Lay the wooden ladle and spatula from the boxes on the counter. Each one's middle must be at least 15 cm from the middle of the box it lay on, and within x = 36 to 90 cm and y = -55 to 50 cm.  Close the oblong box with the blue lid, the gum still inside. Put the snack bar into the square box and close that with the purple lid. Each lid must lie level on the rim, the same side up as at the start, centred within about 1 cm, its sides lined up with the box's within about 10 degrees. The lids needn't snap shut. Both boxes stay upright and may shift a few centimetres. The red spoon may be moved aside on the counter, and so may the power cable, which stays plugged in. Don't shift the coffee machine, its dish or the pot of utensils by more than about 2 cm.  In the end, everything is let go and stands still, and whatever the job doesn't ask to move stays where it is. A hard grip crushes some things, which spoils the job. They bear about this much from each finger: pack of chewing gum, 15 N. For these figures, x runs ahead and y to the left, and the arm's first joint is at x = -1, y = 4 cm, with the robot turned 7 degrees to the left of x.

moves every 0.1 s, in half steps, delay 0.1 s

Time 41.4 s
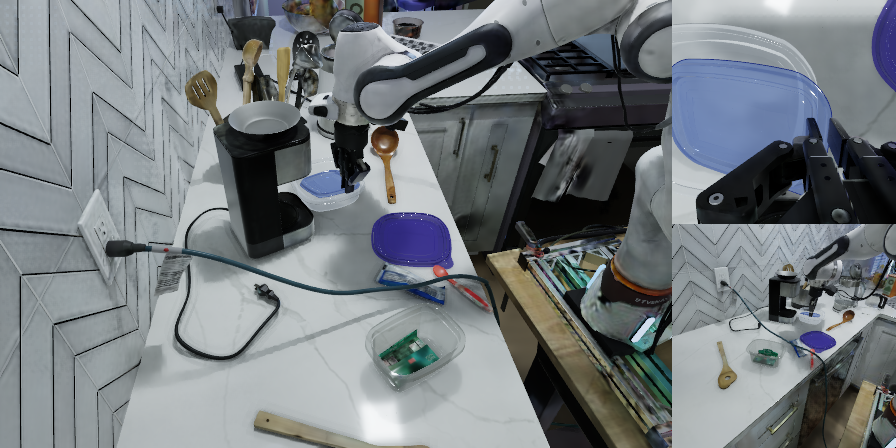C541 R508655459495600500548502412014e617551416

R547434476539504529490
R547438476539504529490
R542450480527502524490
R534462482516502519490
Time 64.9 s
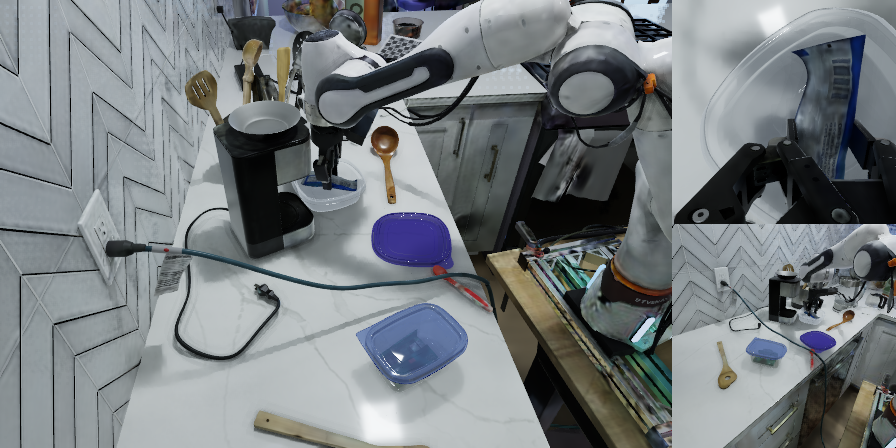C541 R498665476505600502470503405045e598566421

R490538494494500510490
R492518492494500508514
R492508492494502508513
R492504494494502510513
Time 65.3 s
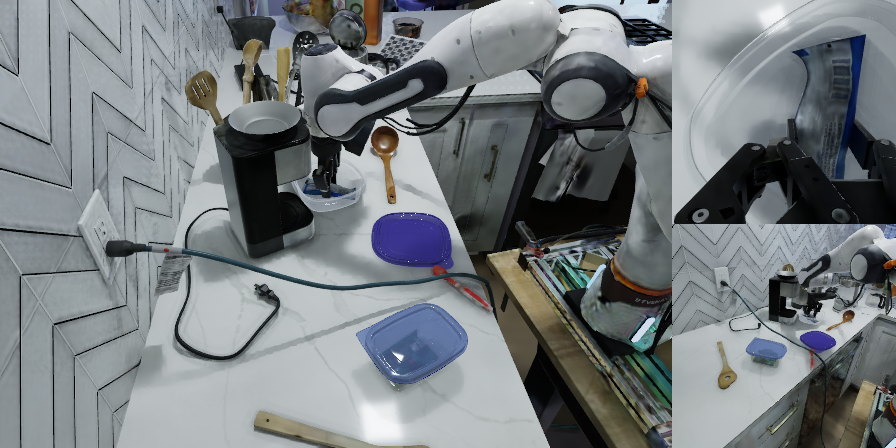C541 R497670476505600502470504405048e596568421

R492504494494502510506
R496504495496502507500
R503504495
R505500495
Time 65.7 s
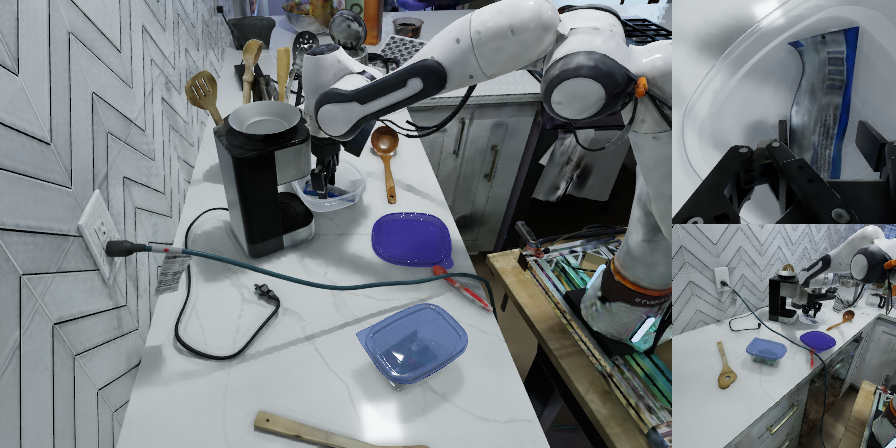C541 R496671476502600501469501405058e596568422

R505498495
R503496495
R503496497
hold
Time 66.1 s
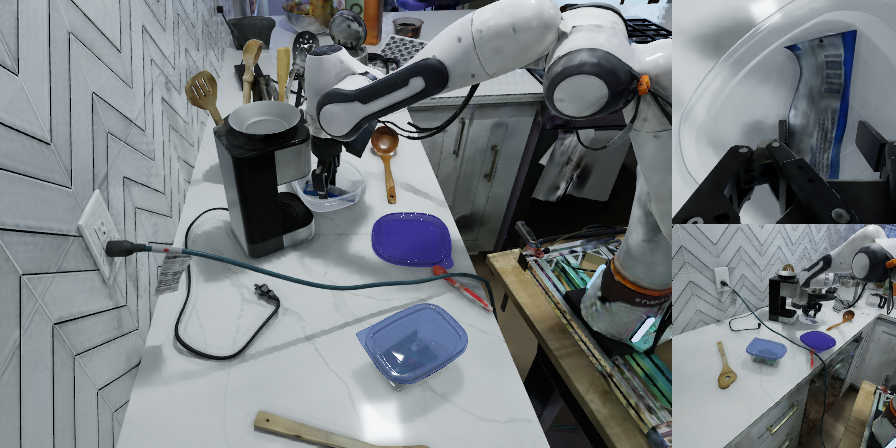C541 R496671476501600500469500405058e597567422

R501452502
R499404502
R501360502
R505332503
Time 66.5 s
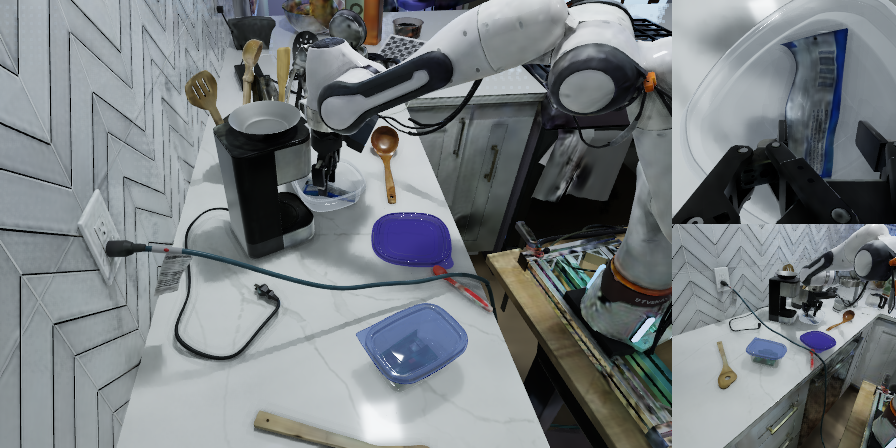C541 R495665475499600500469499405058e599565421

R508374506500500494500
R510426512504500493500
R508478514504500491500
R506506515505500488500
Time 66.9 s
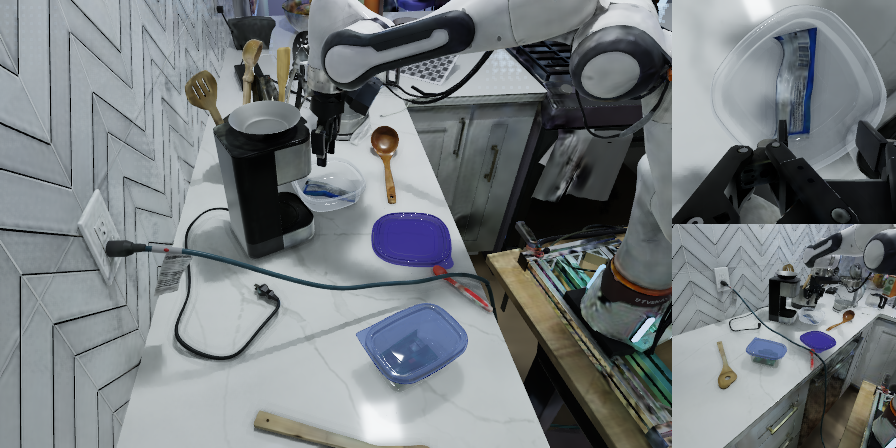C541 R495645474496600498470497405058e604560421

R504512515505502488500
R502510516506500490500
R498504515504502493500
R495500512505502495500
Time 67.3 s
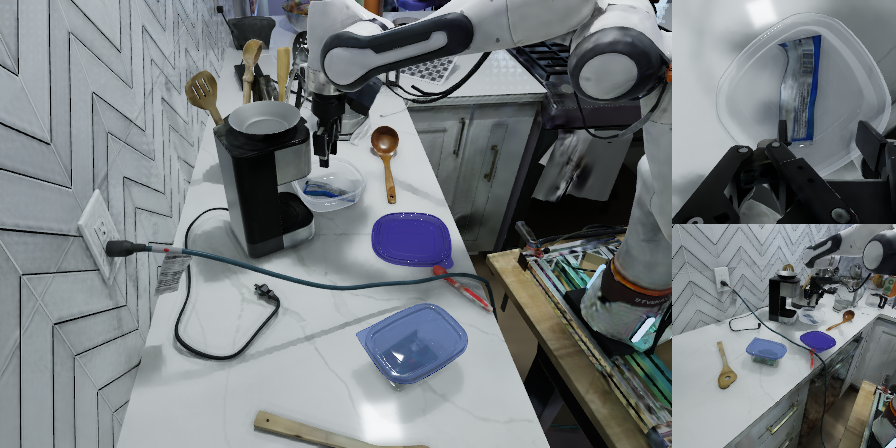C541 R497647475499600498470498405058e603561421

R493496506
R494494502
R497496497
R499498496
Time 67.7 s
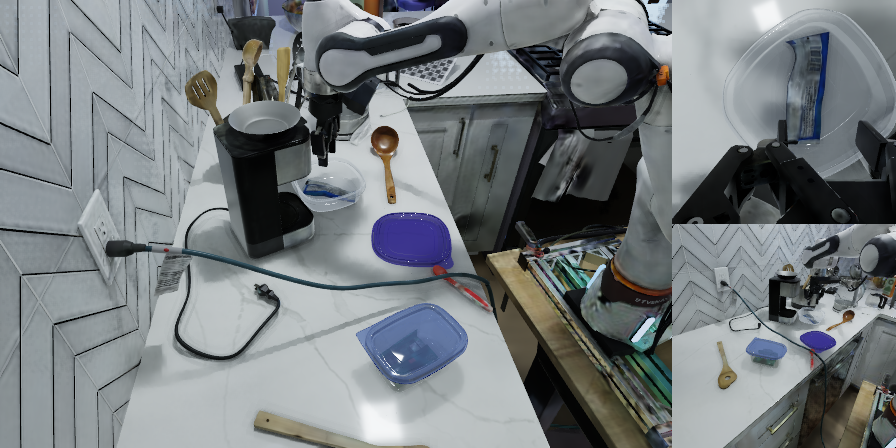C541 R496647476501600500470500405058e602562421

hold
hold
hold
hold
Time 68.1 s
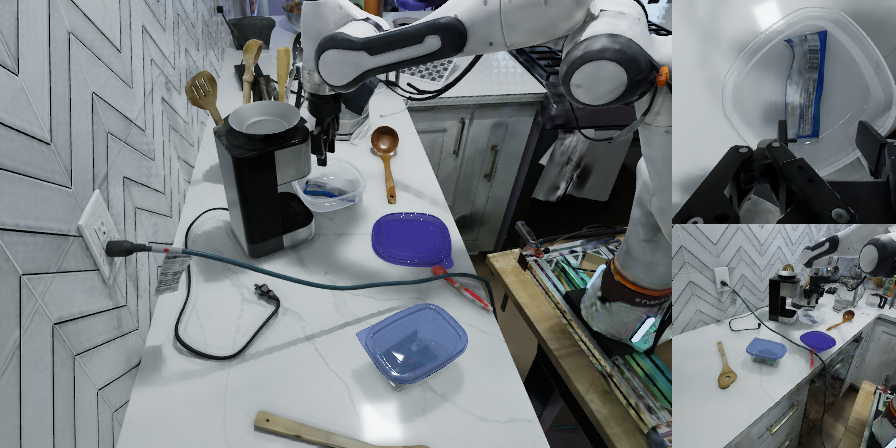C541 R496646476501600500469501405058e602562421

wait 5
R528504488496496501476
R550508480496494501476
R572510469495490504480
R583506464493486506490
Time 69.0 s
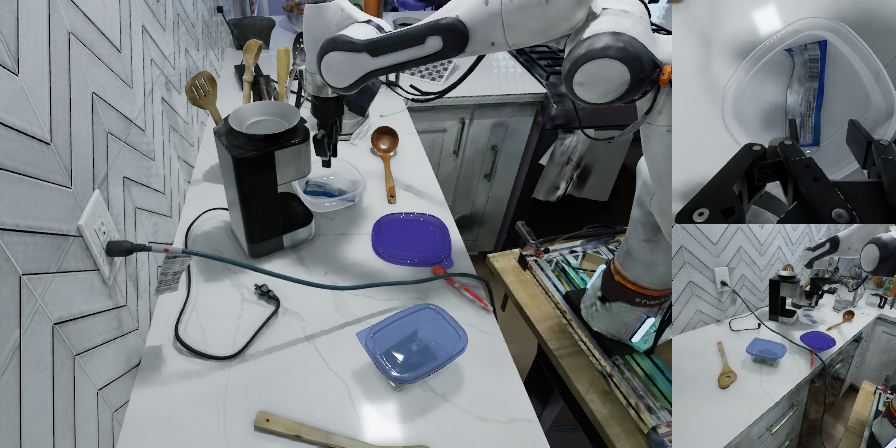C541 R499648475503600499469500405040e603561421

R589504461494484508500
R593502460494484508500
R592504458494484510500
R592506458494484510500
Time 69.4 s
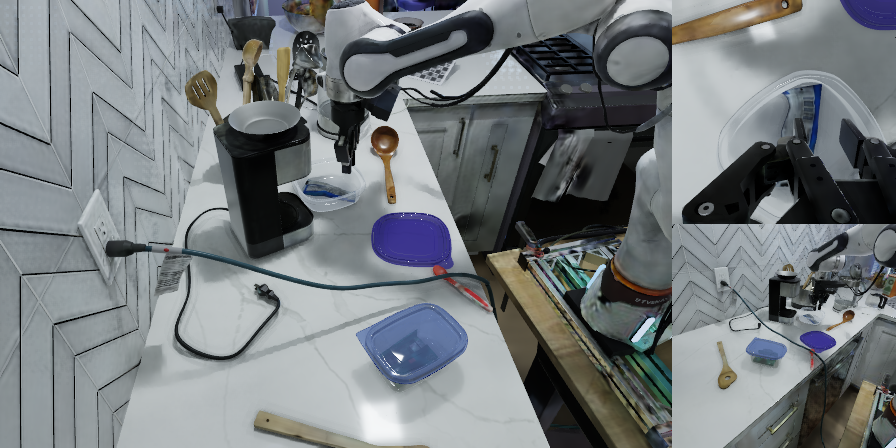C541 R510650471503600496473497404034e612554419

R592508458494482510500
R590508458494482510500
R589506461496482509500
R587506461496484509500
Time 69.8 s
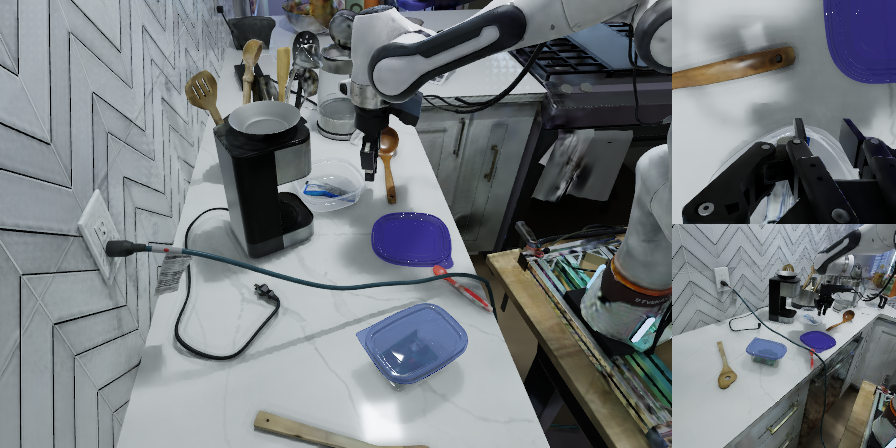C541 R523652465503600492478493403034e622549417

R562500470499486511500
R557500474497488511500
R549500476499488511500
R548502478499488511500
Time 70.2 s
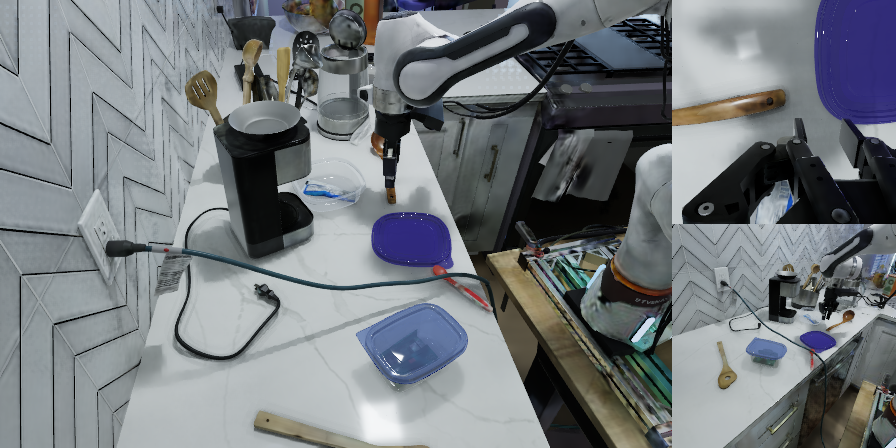C541 R533653461503599490483490402034e631545415

R534500486499490511500
R530498489501490510500
R525496493501490510500
R521496494501492510500
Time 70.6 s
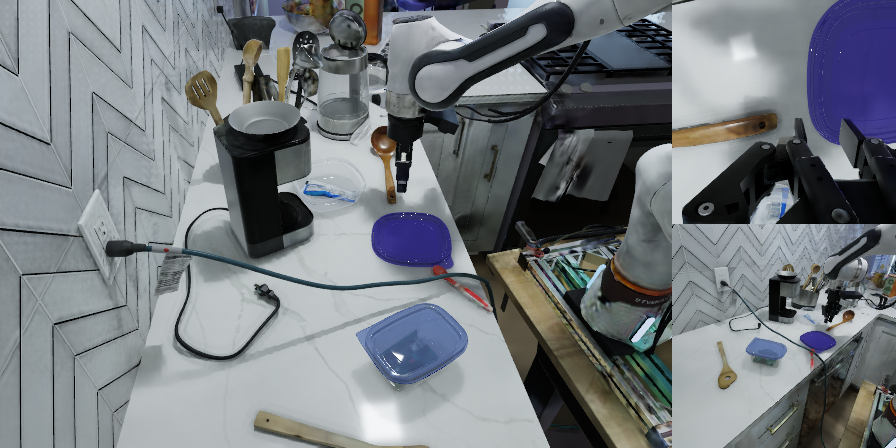C541 R539654458503599488485489402034e637544415

R519496495500492508500
R517496495500492508500
R515496496500492508500
R516496498501492510500
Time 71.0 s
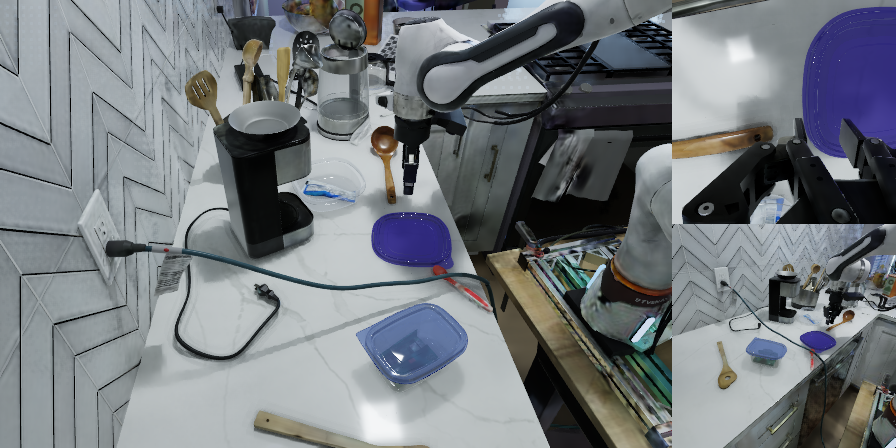C541 R542655457503599487487488402034e640543414

R512496499503492510500
R509494502503494510500
R503494503503494510500
R499494504502494508500
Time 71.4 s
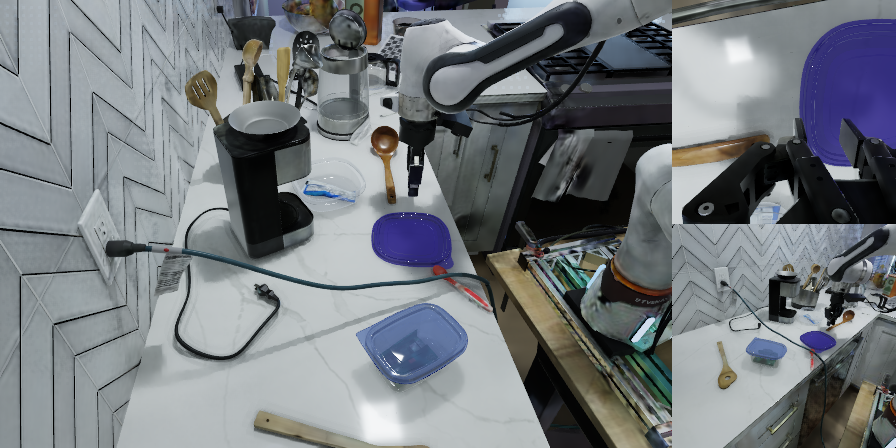C541 R545655456503599487488487402034e642543414

R495494505502496508500
R495494505502496508500
R497494505502496508500
R499496504502498506500
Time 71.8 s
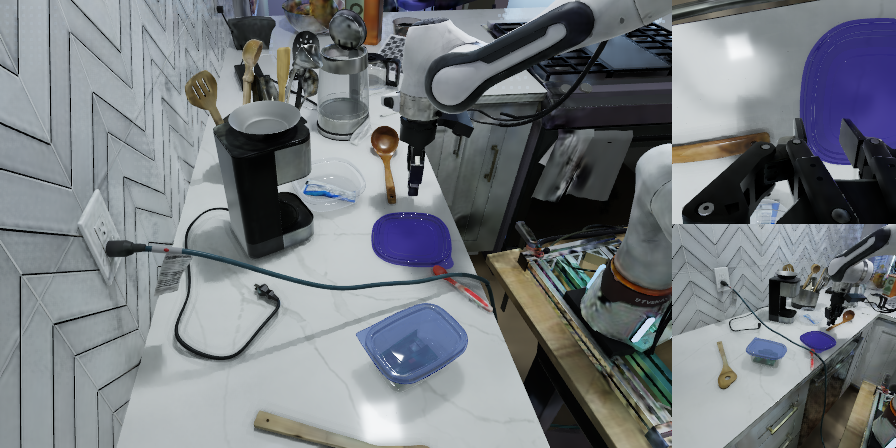C541 R544655456501599487490488401034e643542414

hold
hold
hold
hold
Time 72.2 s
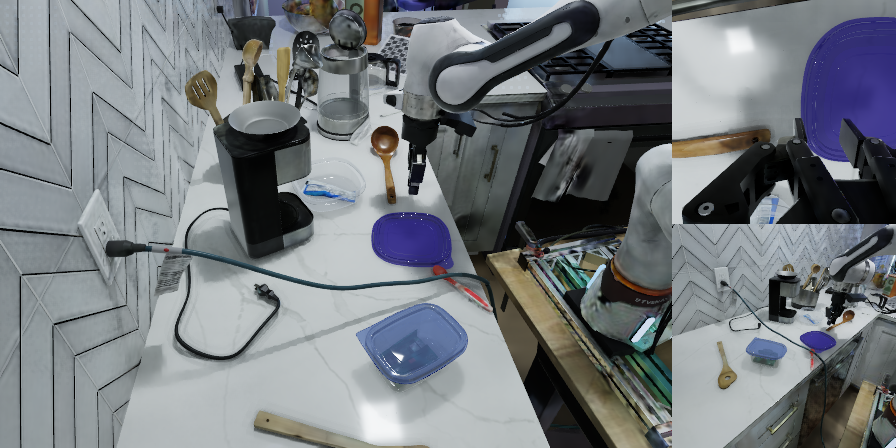C541 R544654456499599488491488401034e644542413

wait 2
R499524498
R499546496
R500566494
R498580492
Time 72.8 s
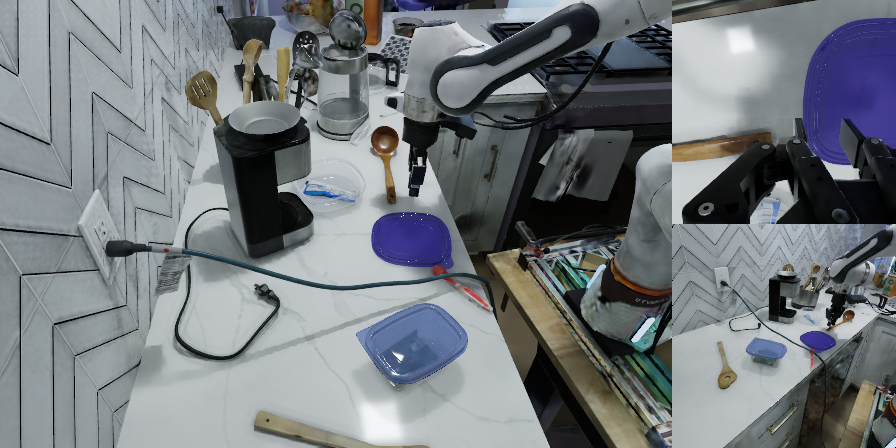C541 R545657456498599489491488401034e644542414

R495582489
R490580486
R488556487
R486532487
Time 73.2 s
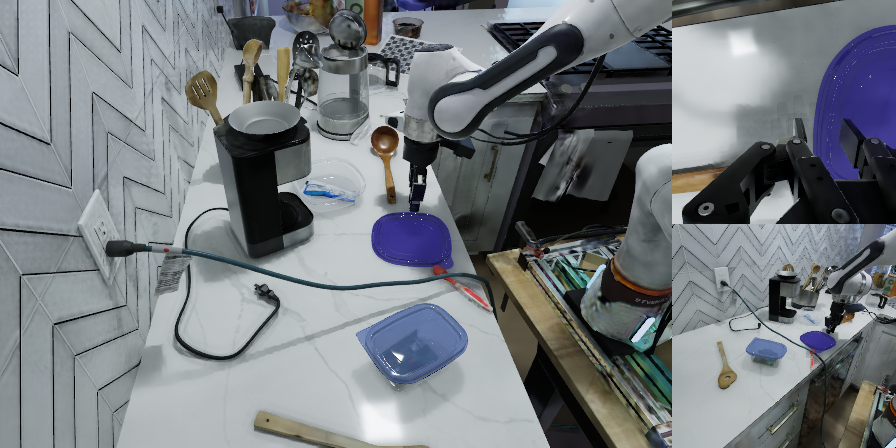C541 R546668456499599489491489401034e639543414

R485514490
R485504490
R487502489496502501466
R487502489496502501466
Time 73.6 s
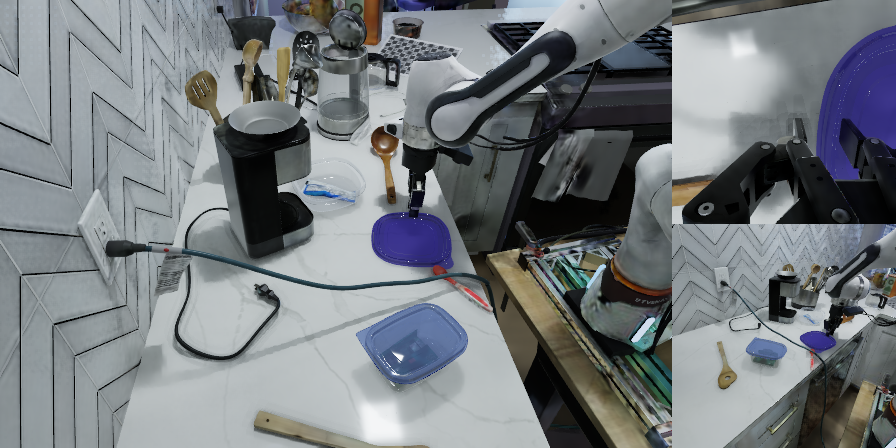C541 R546670456499599489491489401033e637543415

R487502491496500501469
R490502494498500501480
R492502500500500500486
R495502504499500498486
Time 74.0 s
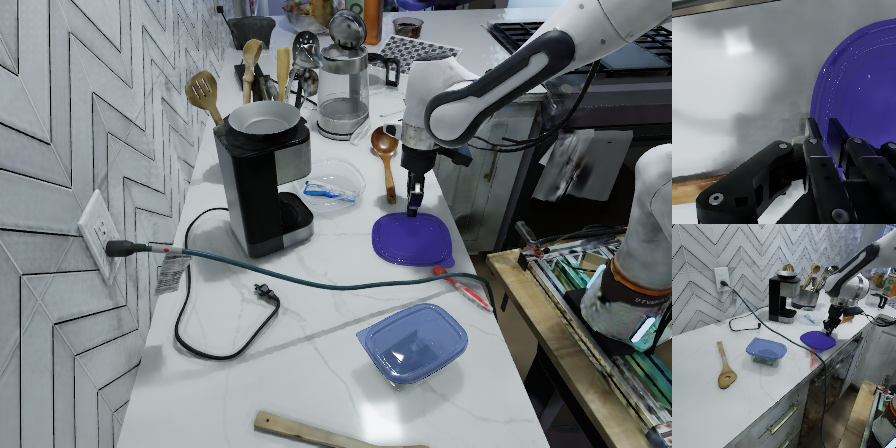C541 R545670454498599488491488401014e637544414

R497502503499500498487
hold
hold
hold
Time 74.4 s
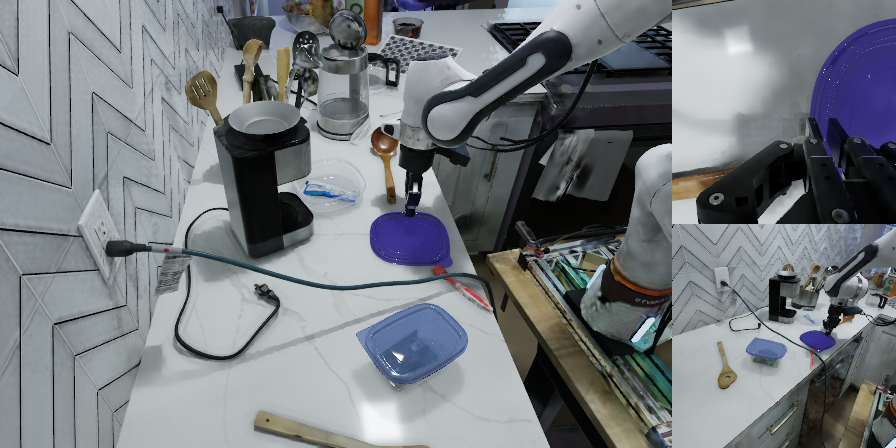C541 R544670455498599488490488401014e636544415

R504502499
R506502498
R506502498
R506502498
R506502498
R506468498
R504434499
R502402501
R501376504
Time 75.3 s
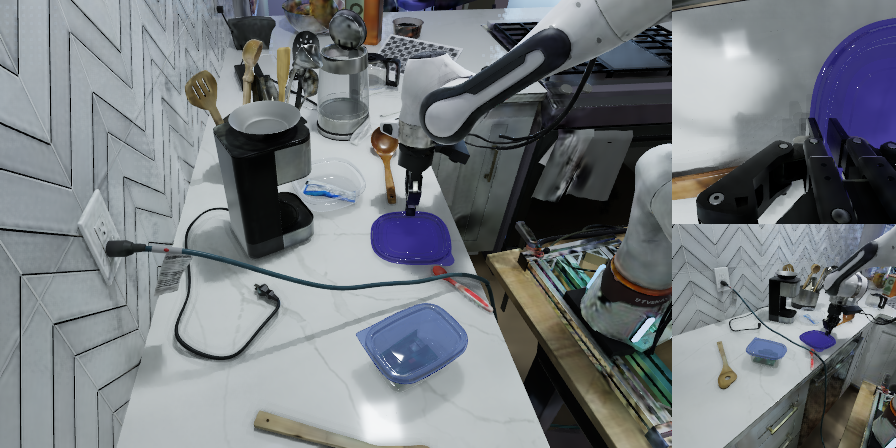C541 R544668454500599486491486401014e636544414

R506398507505502503490
R510428507505506503490
R512462507506506500490
R513480509506506500490
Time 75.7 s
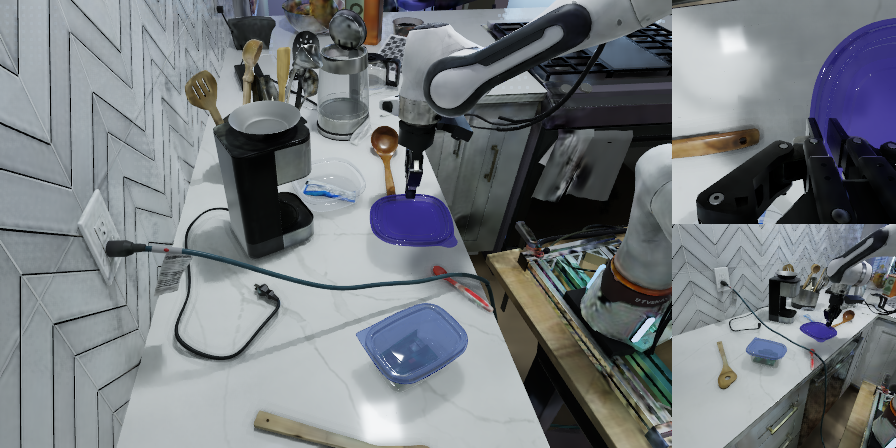C541 R543656454499599485493485401014e642542414

R513488509506506498490
R510488507506506498490
R510488506504504501490
R509488502
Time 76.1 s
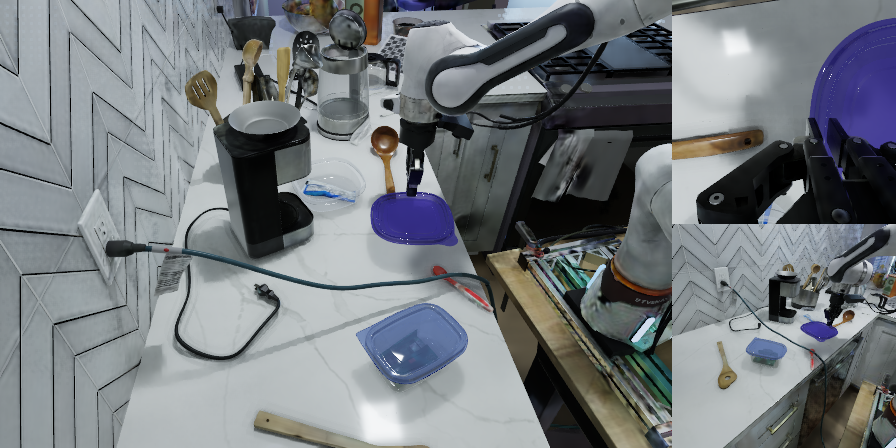C541 R543655455500599487491487401014e643542414

R508490500
R508496498
R505500496
R501504498
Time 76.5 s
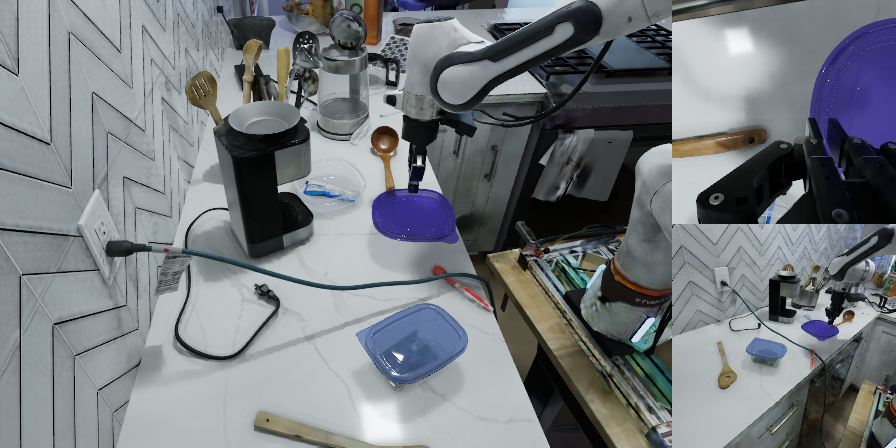C541 R544654455499599488490488401014e645542413

R498504499
R496504501
R494502502
R494502502
R494502502
R494502502
R494502502
R494502502
R480500516500516500490
R466498528502530499490
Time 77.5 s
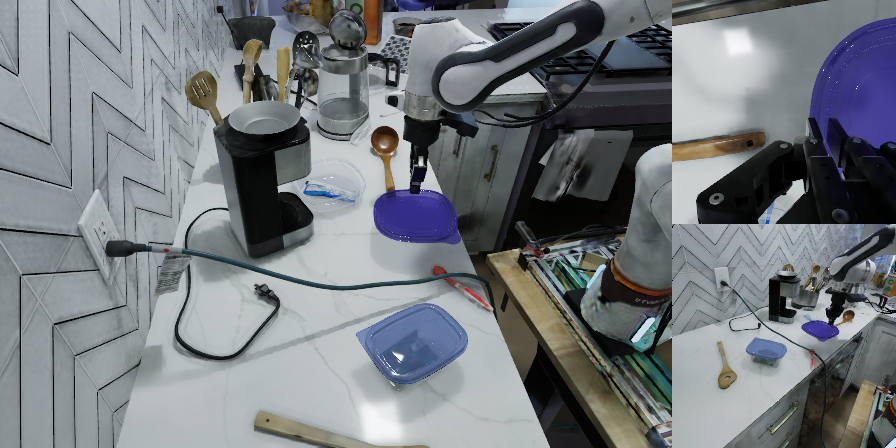C541 R545654455499599488490487401014e645542413

R452496543502544499490
R442494552502550499490
R438496555500552500490
R434496554499554502490
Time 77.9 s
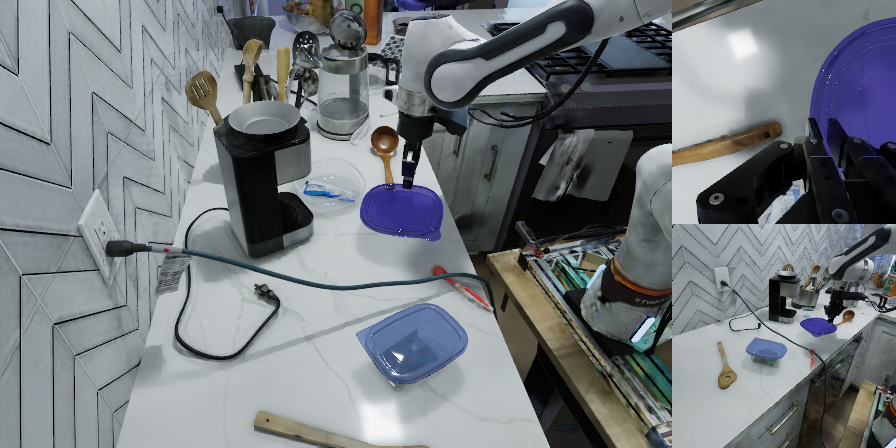C541 R541653459498599489471489405014e642543414

R434496554499554502490
R434496554499554502490
R434496554499554502490
R434496554499556502490
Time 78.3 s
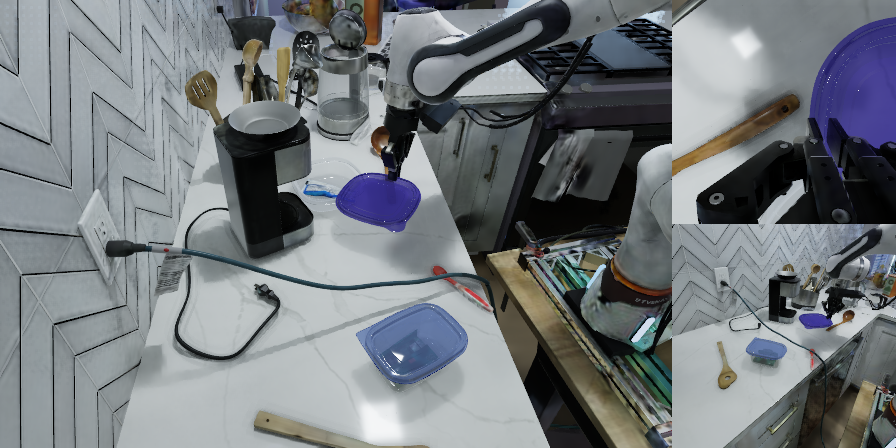C541 R533652466495599491448490415014e635544416

R435496556499556502490
R435496556499556502490
R435496556499554502490
R435496556499554502490
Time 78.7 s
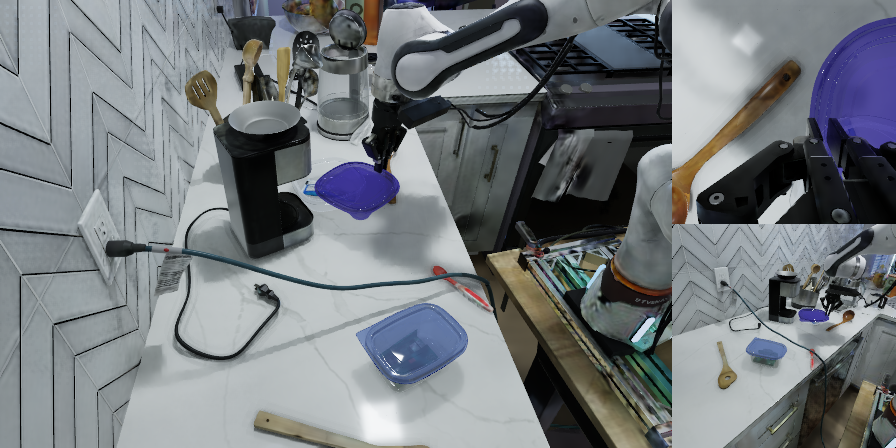C541 R526651473493600494427490432014e628546417

R449498541498540501490
R453500538498536501490
R458502535498534501490
R461502532496534501490
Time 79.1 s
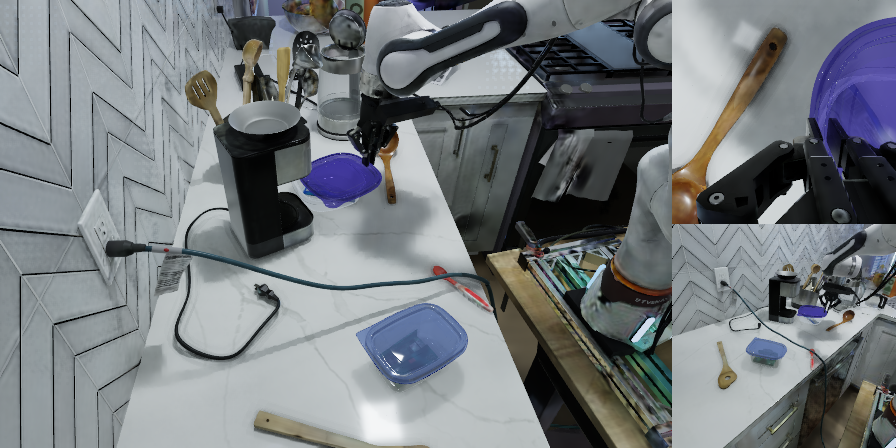C541 R520651479491600496415491448014e622549419

R470502525496526501490
R478508519496518501490
R483514513496512501490
R486516508496510501490
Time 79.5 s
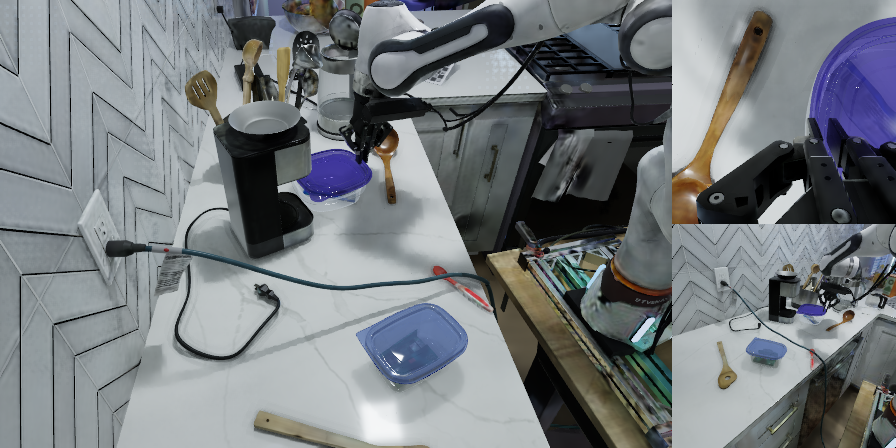C541 R516652482491600498410491458014e619551420

R486518508496508501490
R486518508499508502490
R484518511499508502490
R486514510499506502490
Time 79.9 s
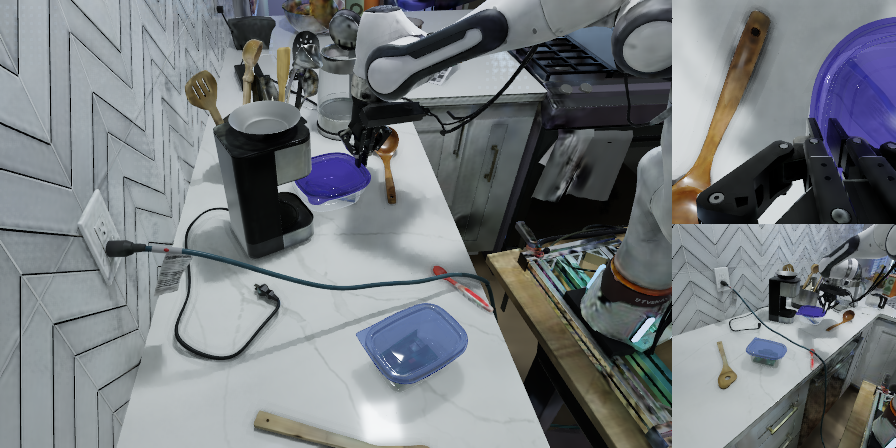C541 R516655482492600497409491460014e617552420

R488508508497506503490
R488502508497504505490
R488498508499504504490
R488498508
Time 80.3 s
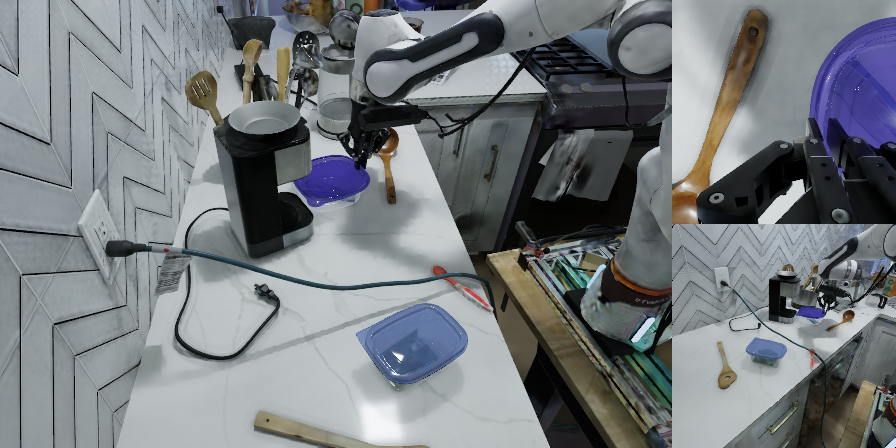C541 R516656482492600497408491461013e616552420

R490498507
R491500505
R493500504
R494502502
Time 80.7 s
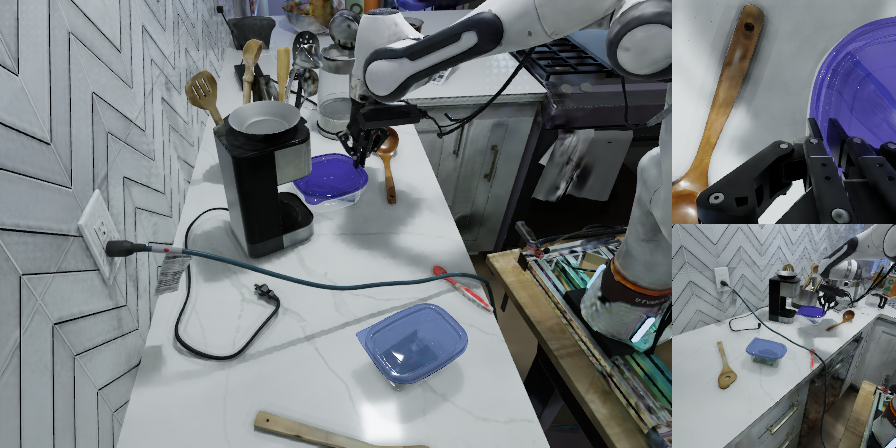C541 R515656483490599497408490463013e616552420

hold
hold
hold
hold
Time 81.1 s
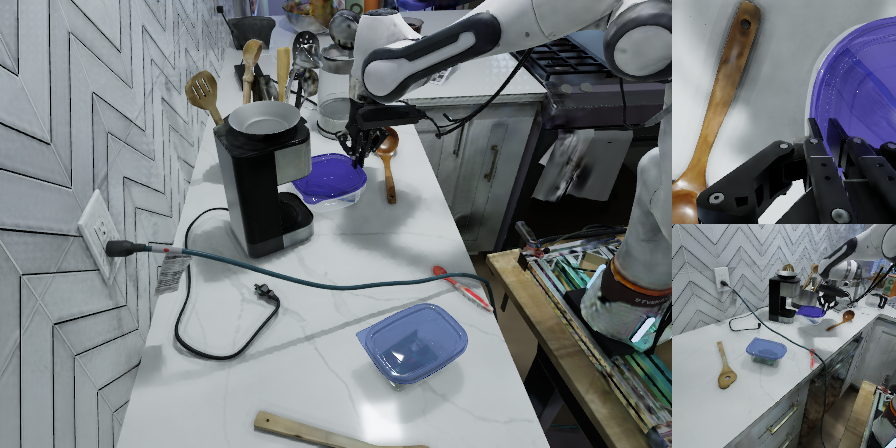C541 R514656483490599497408490463013e615553420

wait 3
R504502499
R504506499
R504508499
R504510499
R504510499
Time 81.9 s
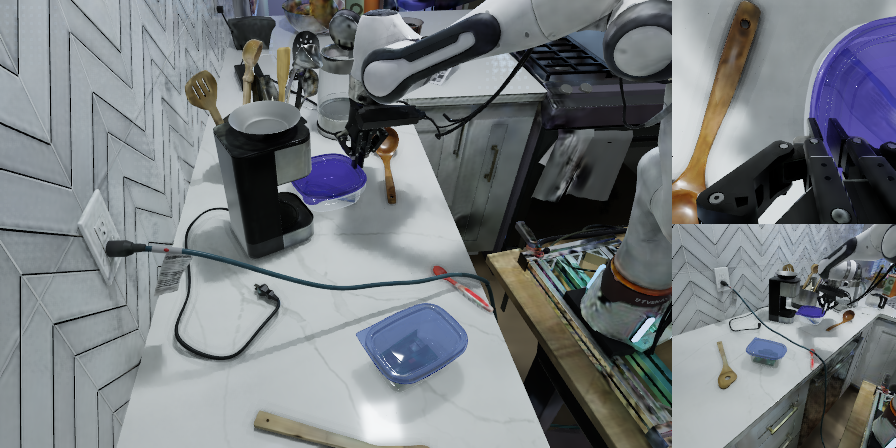C541 R514656483490599497408490463013e615553420

R503510497
R506508498498500501517
R506508498498500501517
R506508498500498500517
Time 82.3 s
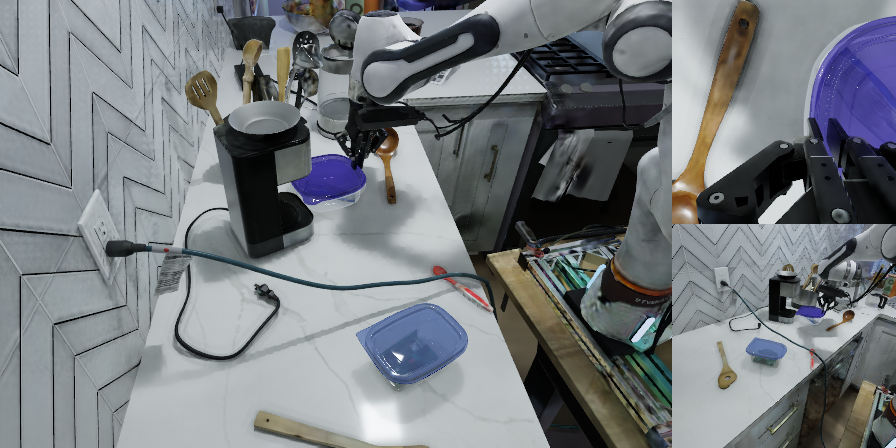C541 R514657483490599497408490463018e614553420

R506506498500498500508
R506506498
R505504496
R505502496
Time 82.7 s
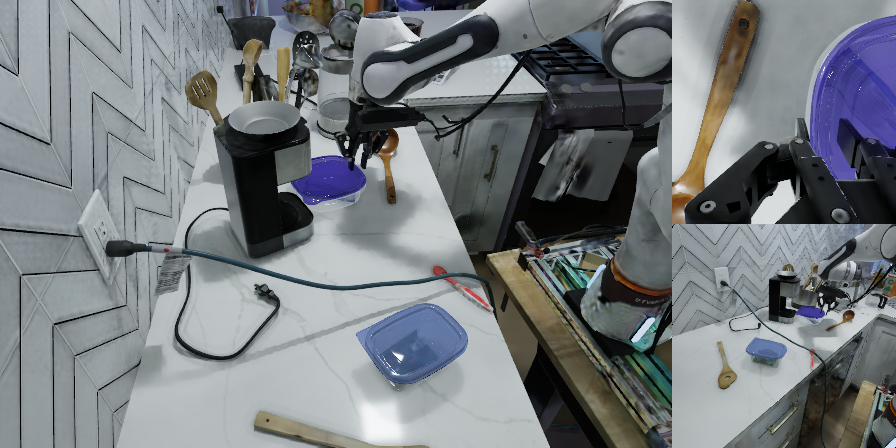C541 R514658483490599497407490464031e614553421

R503500497
R501498498
R501496498
R501496498
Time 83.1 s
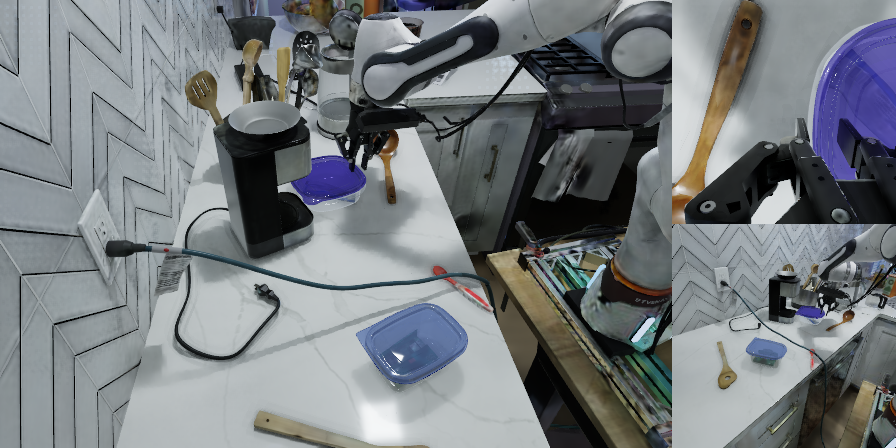C541 R515658483490599497408490463031e614553420

R511450501
R520406505
R546372516500500500540
R574356527499500496540
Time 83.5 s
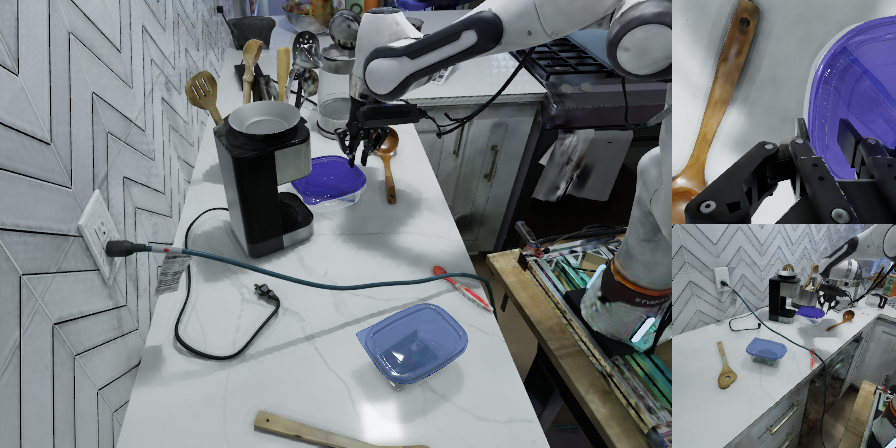C541 R515653484488599497408488463032e617552420

R596356538498500494540
R605366543498500494540
R581408531500500494535
R553448518500500494525
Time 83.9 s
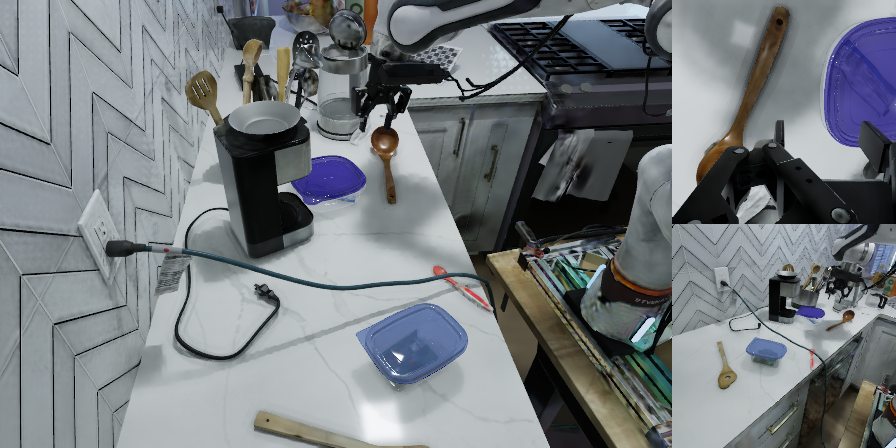C541 R525633489487599496408486463067e628547419

R528482505500500492516
R515504500501500489506
R513510501501500489500
R511508503501500489500
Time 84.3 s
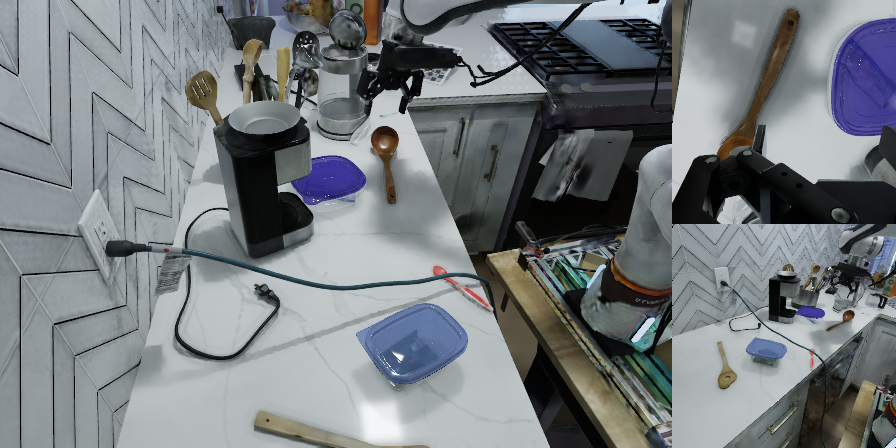C541 R529628490486599496408486463088e633545419

R507504502500500492500
R503498503
R499494504
R495492505
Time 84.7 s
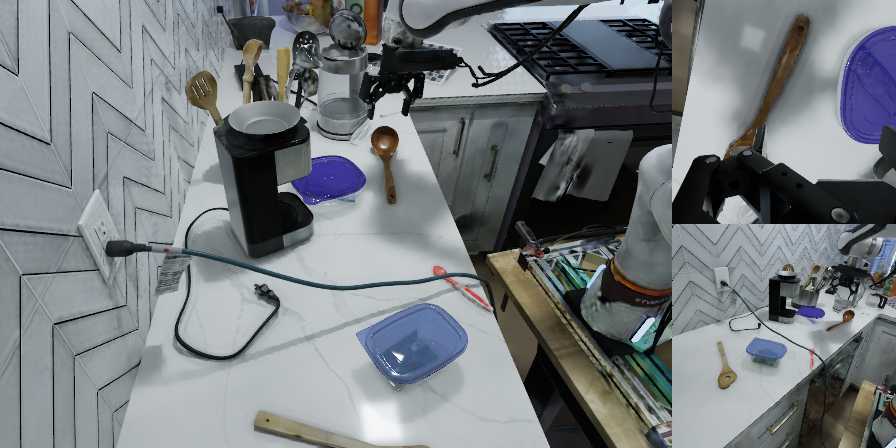C541 R531629490490599496408489462088e632545419

R495494505
R497498505
hold
hold
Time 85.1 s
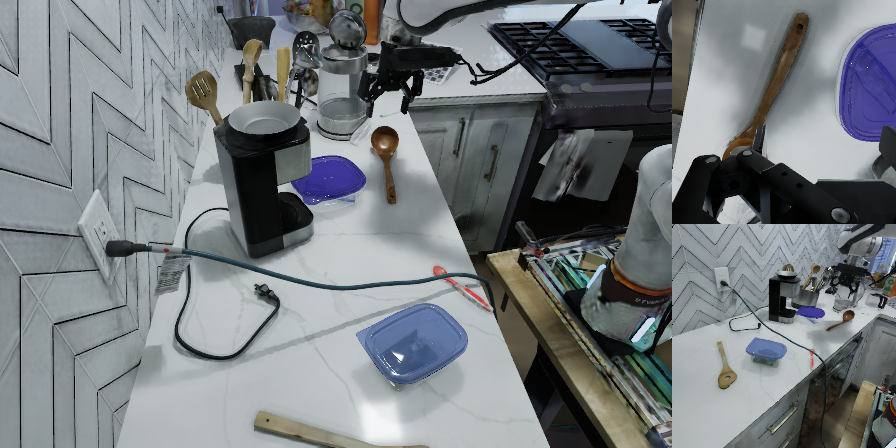C541 R530628490490599496408490462088e631546419

hold
hold
hold
hold
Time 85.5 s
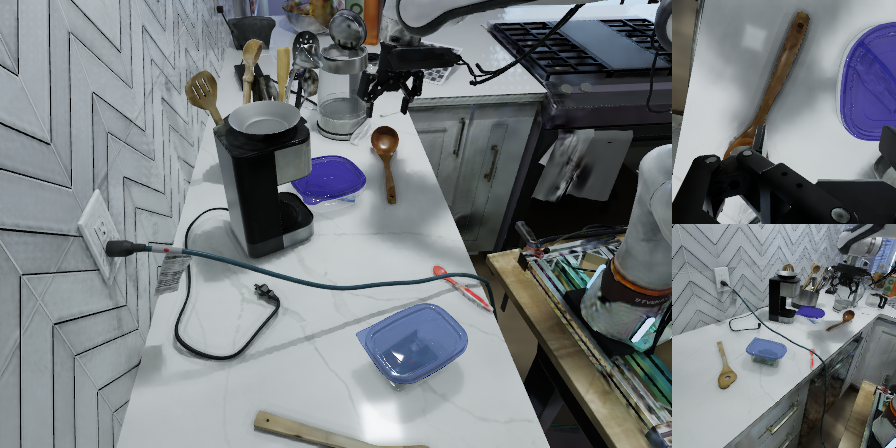C541 R530629490491599496408490463088e631546419

hold
hold
hold
hold
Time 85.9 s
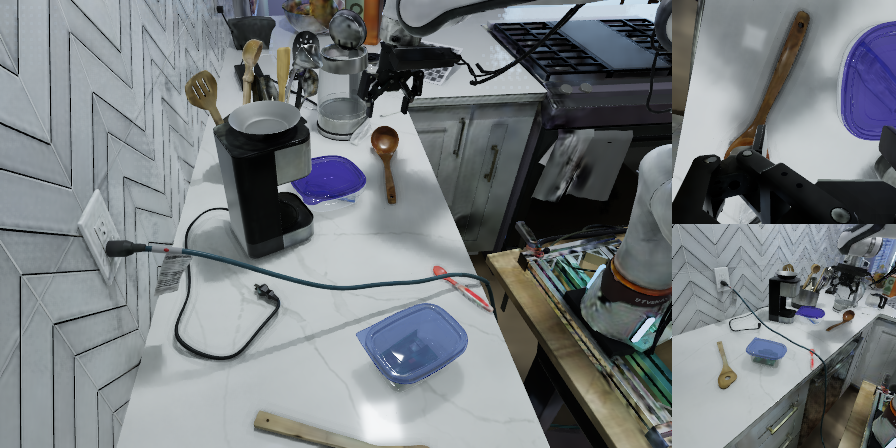C541 R530629490491599496408490463088e631546419

hold
hold
hold
hold
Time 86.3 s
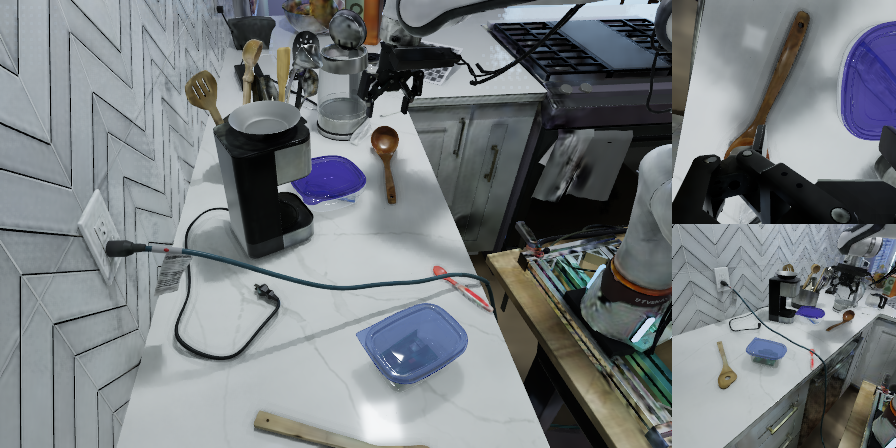C541 R530629490491599496408490463088e631546419

hold
hold
hold
